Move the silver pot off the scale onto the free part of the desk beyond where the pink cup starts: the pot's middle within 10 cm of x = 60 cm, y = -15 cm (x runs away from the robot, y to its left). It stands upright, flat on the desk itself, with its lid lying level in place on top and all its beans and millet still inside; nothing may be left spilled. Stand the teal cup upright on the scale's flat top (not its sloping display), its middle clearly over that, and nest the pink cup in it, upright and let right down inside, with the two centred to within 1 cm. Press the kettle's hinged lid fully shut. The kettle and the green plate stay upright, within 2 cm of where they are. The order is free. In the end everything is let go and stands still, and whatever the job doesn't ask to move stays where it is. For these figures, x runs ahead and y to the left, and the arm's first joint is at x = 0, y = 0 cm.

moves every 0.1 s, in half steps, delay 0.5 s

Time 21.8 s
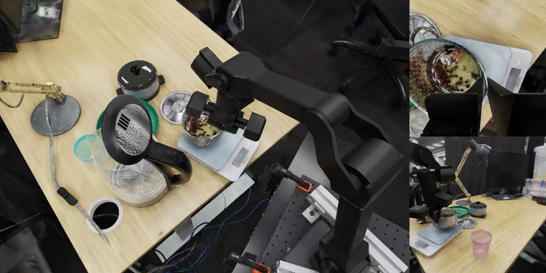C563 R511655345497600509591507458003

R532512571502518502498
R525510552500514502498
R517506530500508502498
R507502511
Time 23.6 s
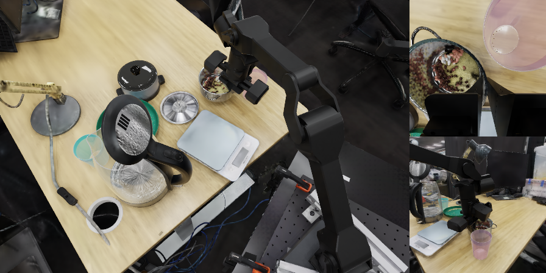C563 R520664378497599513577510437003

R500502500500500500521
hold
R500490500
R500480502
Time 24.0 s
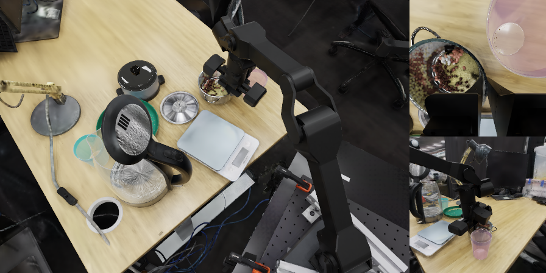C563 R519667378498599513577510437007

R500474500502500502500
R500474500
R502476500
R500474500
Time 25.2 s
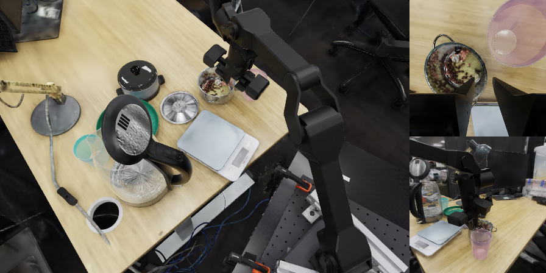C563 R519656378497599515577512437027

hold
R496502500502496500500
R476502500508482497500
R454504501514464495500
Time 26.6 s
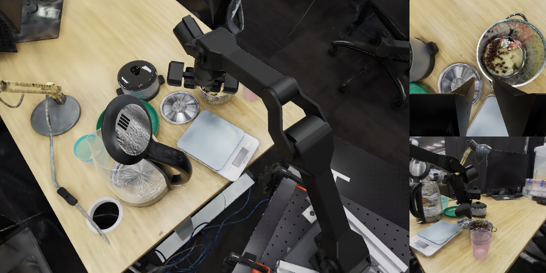C563 R492656375490592538599509505027

hold
hold
hold
hold
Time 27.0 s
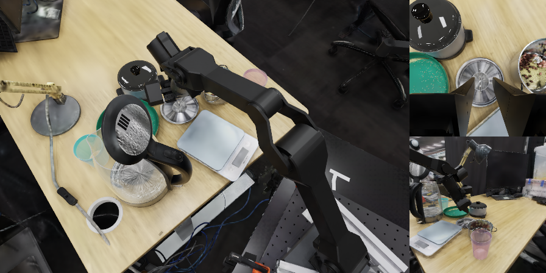C563 R479656371483587546594500534027

hold
hold
R500510500
R500518502498500500500
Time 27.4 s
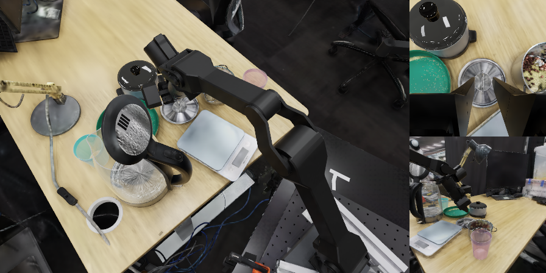C563 R479655371483587546594500534027

R500526500
R498526500498500498500
R498528498
R500526500496500498500
R500528500
R498528498
R500528500
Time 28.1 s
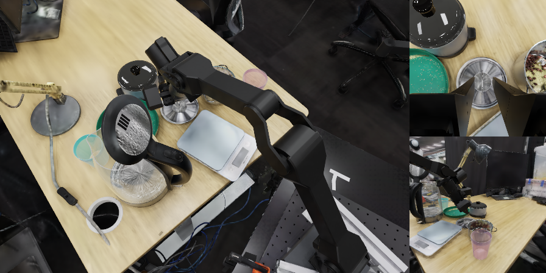C563 R479659371483587546594500534027

R500528500496500498500
R502526498
R502526498
R500520498
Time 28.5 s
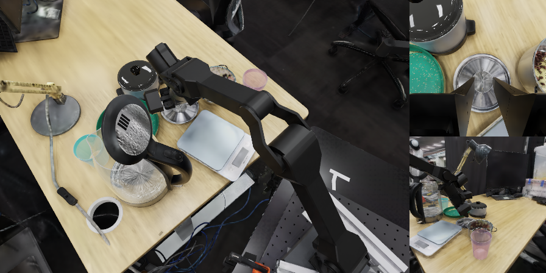C563 R479664371484588544594500534027

R500514500
R500508498498500500473
R500504498498500500473
R500502500498500500487
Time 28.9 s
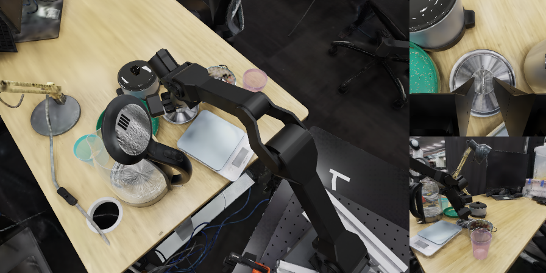C563 R479669371485589543594500534027

hold
hold
hold
R500490500
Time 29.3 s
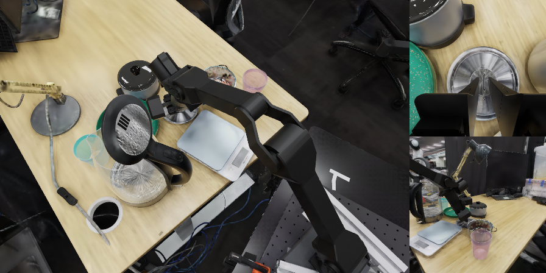C563 R479671371485589542594500534002

R500480500
R498470502
R498468502
R500470502
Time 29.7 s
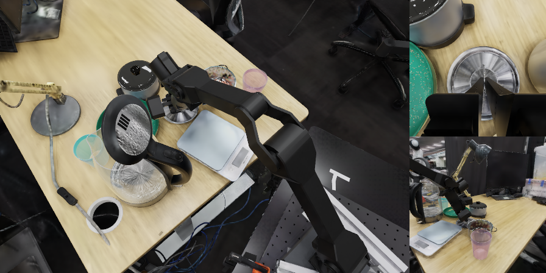C563 R479671371485589542594500534002

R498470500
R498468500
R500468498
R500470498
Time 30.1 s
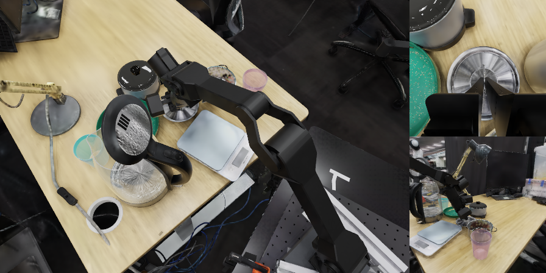C563 R479668371485590541594500534002

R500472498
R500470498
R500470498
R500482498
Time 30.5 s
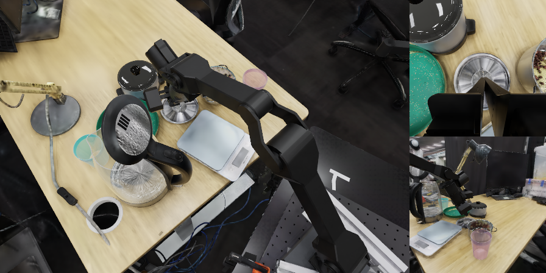C563 R479661371485590542594500534000

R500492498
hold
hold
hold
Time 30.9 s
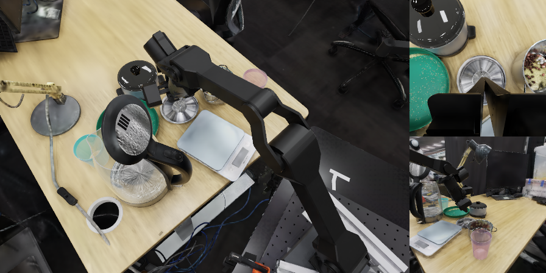C563 R479655371485590542594500534000

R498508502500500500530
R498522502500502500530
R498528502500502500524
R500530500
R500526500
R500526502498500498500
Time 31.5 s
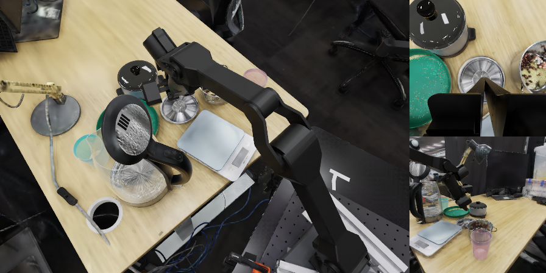C563 R479655371485590542594500534003

R498526500
R500528500
R500528500500502500500
R500528500
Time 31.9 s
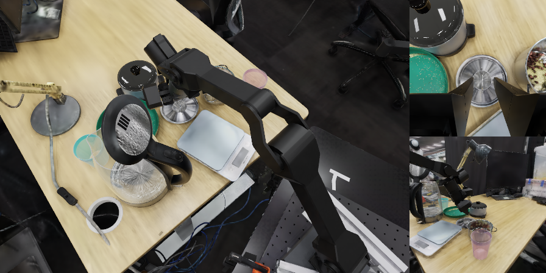C563 R479660371485590542594500533030

R500528500
R500528500498500498500
R500522500
R500510500
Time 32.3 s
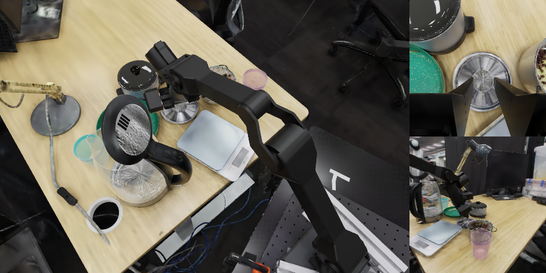C563 R479666371486590541594500533030

R500504500500502500470
R500502500500502500470
R498500500500500500484
hold
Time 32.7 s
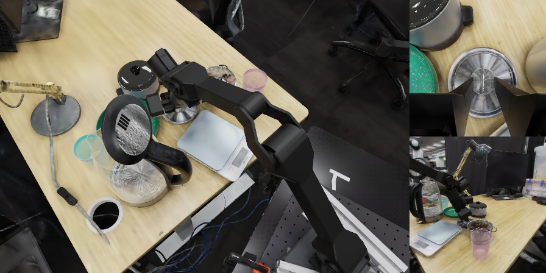C563 R479670371487591540595500532030

hold
hold
hold
hold
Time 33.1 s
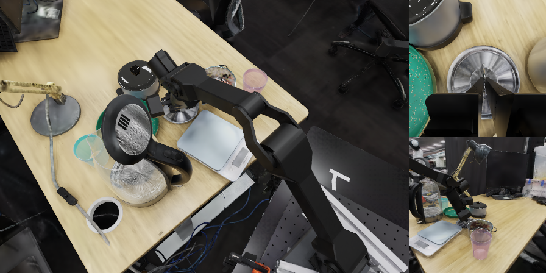C563 R479671371487591540595500531002

R500490500
R500478502
R498470502
R498468502
R498470500
R498468500
R500470500
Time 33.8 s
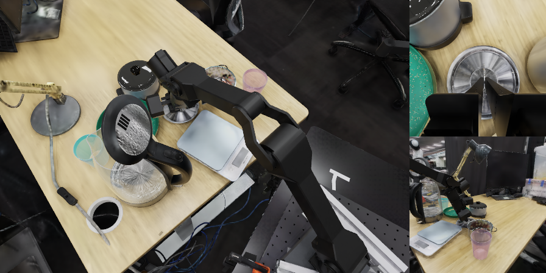C563 R479670371487591540595500532002

R502470500
R500468498
R500470498
R500468498
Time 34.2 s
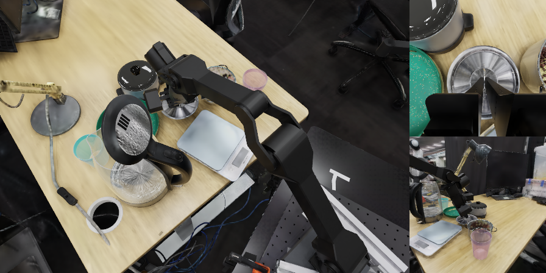C563 R479664372487591540595500532002

R502472498
R502480500
R500492500
hold
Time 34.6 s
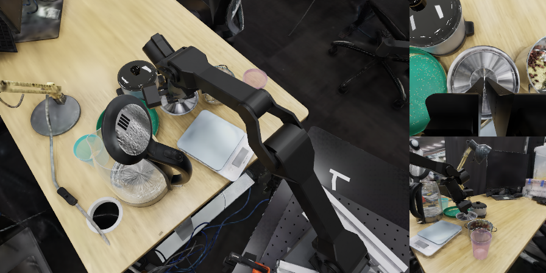C563 R479658371487591540595500532002

hold
hold
hold
hold
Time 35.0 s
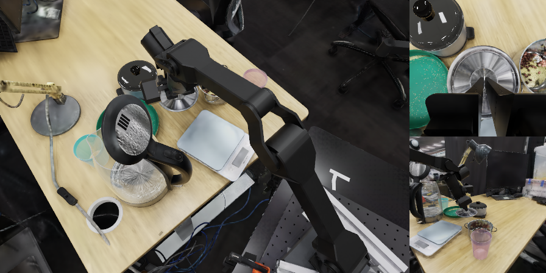C563 R479654371487591540595500532002

hold
R517500510500498500498
R558492536496492496498
R605484561491486495498
R632480571491484495498
R625482559494484499498
R586484537496488500498
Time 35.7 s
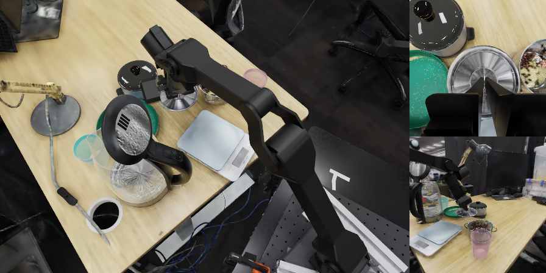C563 R480654371487591540595500532002

R536490514498494500498
R504496500
R496502498
hold
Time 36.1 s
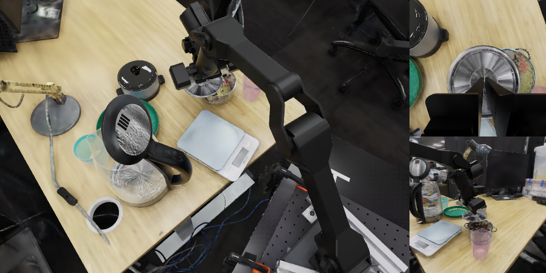C563 R504651384486593533591499541002

hold
hold
hold
R498508500
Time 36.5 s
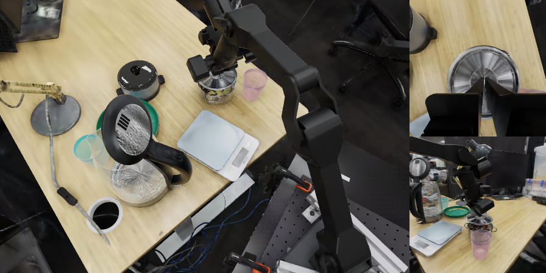C563 R508650385484594532590500544002

R500516502498502500498
R500522500
R500520500
R500514500500502502498
R500512502
R500514500
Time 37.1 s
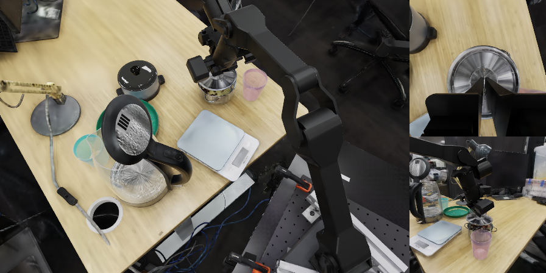C563 R508651386484594532590500544002

R500512500
R500508500
R500506500498502500498
R500506500
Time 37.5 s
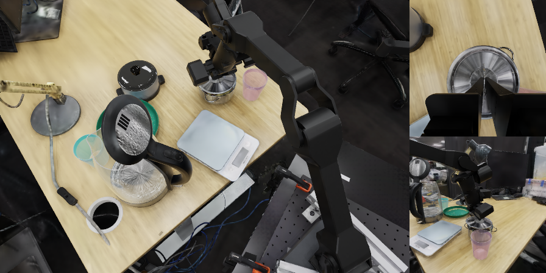C563 R508655386484594531590501543002

R500506500498500502528
R500504500500500502528
R500494500500500500523
R500484500
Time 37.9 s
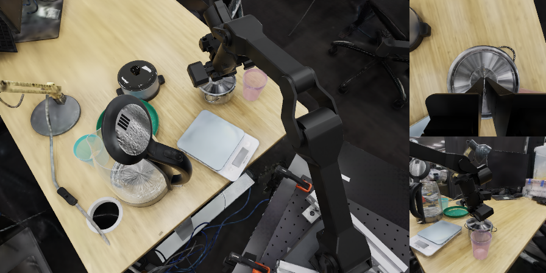C563 R508656386484594531591501542002

R500476498
R502478498
R500486500
R500496500
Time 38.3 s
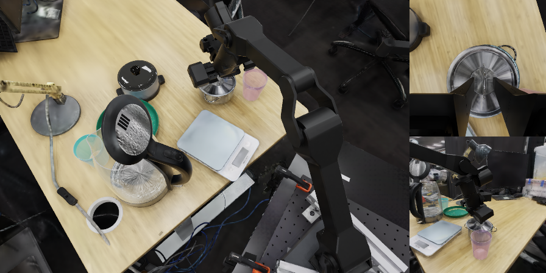C563 R508657386484594531591502541031

hold
hold
hold
hold
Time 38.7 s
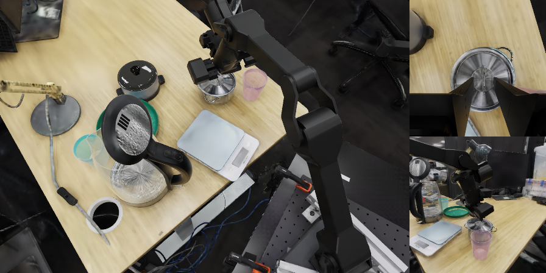C563 R508653386484594531591502541030

R487486491502496502500
R456442466508488503500
R418388426515476507500
R394342386521464512500
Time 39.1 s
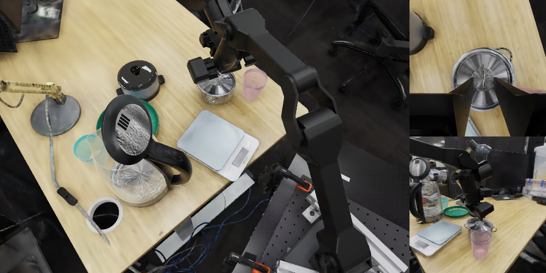C563 R508653386484594531591502541030

R392324350526458515500
R408320327526456517500
R433336318524458518500
R462360333522462518500
R484396365516470514500
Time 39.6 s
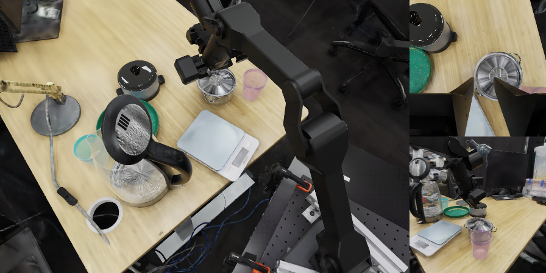C563 R494634373475590536584501554030

R495438416509482509500
R500476466504492504500
R501498494
hold
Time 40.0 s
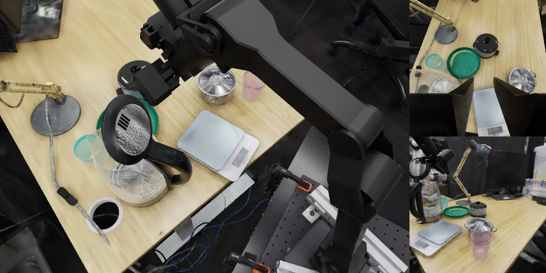C563 R479600339453578540564500577030

hold
hold
R476494464503488506500
R437482394508466517500
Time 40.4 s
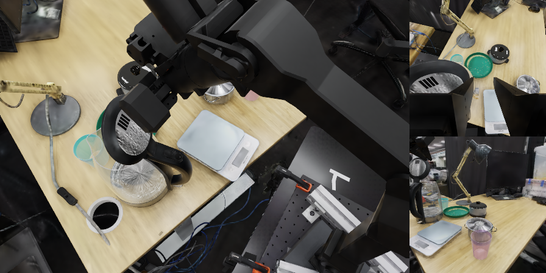C563 R478592328446575539558498582030

R428478371508458521500
R462488424505476512500
R494498485502494504500
hold
hold
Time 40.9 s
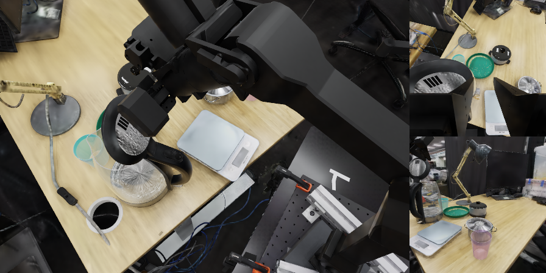C563 R473591320439571536550499587030

hold
hold
hold
hold
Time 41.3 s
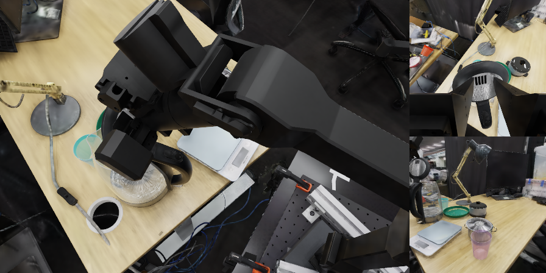C563 R468589311432566531540499592030

R490508503500500498470
R482512504498500500470
R478514504500500500485
R478516504
R478516504
R478518504
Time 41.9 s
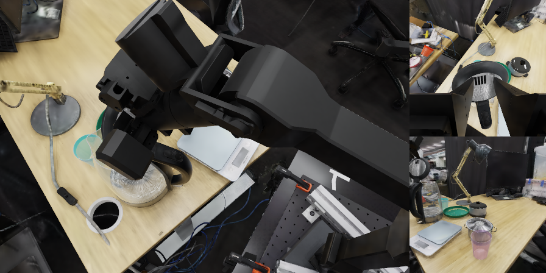C563 R468589311432566530540499592016

R482520504
R486522503
R488524503
R488526503
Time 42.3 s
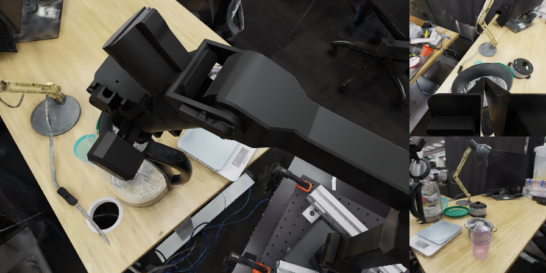C563 R463592311431566530539499592000

R488528501
R490526503
R492526503
R492526503
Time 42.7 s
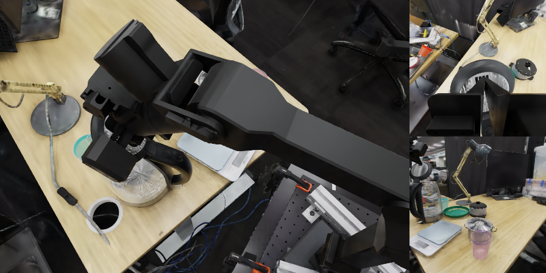C563 R460596312431566530539499592000

R492528501
R494528503
R496528500
R498526500
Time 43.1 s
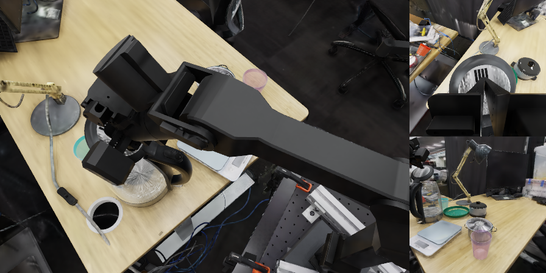C563 R458601312431566530539499592000

R498516500
R500514502
R500516502
R498520500
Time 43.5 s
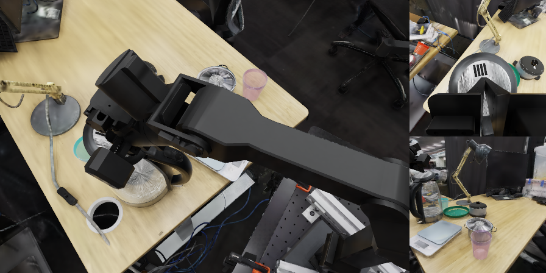C563 R457607312432566530539499592000

R500520500
R500524500
R500524500
R502524498
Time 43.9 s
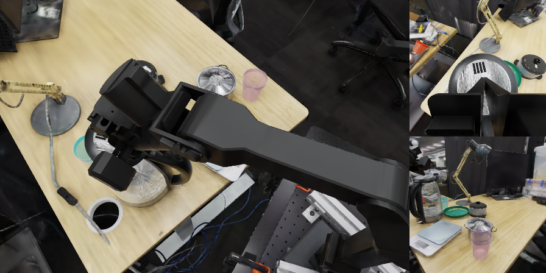C563 R457610312431566530539499592000

R502522498
R502524500
R502518500
R502514500
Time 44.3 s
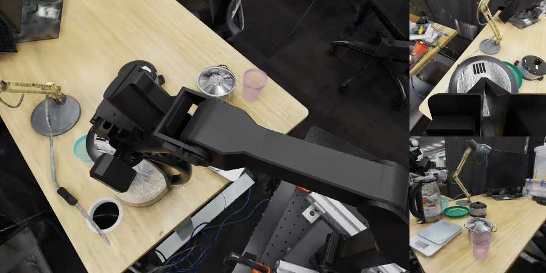C563 R456611313430564531539499592000

R502500500
R502492500
R502484500498502498540
R500478500498502500540
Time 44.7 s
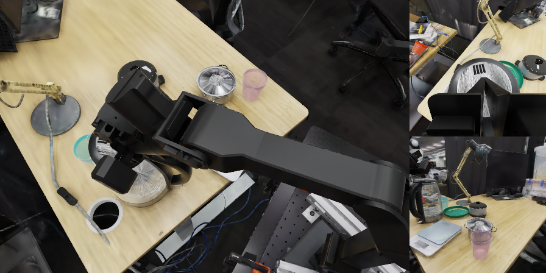C563 R456613313430564531539499592000

R498484500500500502540
R500496500500500500538
R500500500500500500520
R500500500500500500510
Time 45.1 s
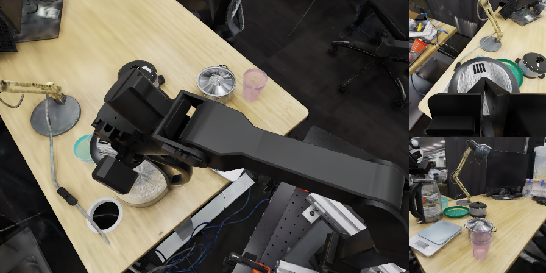C563 R457613312432567530539499592008

hold
hold
hold
R492498501502498500500
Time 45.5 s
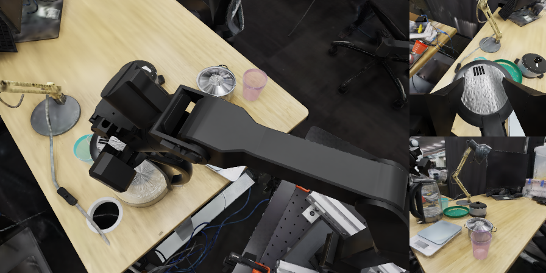C563 R457611312432566530540500592072

R466496498508494499500
R433494493516490500500
R404496482522486500500
R382498472526484501500
R371504461530482501500
